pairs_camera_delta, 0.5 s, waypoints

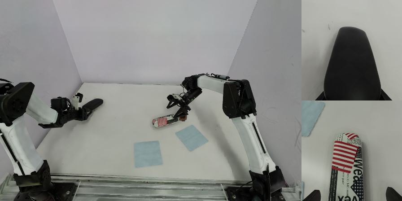R 124 64 828, -70 67 24, -34 -61 71, 77. L -385 63 861, 27 -12 96, 96 10 -26, 55. Camera 656, 1 -76 -65

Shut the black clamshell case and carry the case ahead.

R: position x=+0 y=+4 z=+2 rotation rx=-0.8 ry=+0.1 rz=-0.2 grip=+1 | L: position x=-19 y=+1 z=+6 rotation rx=+1.9 ry=-5.7 rz=-1.2 grip=-11
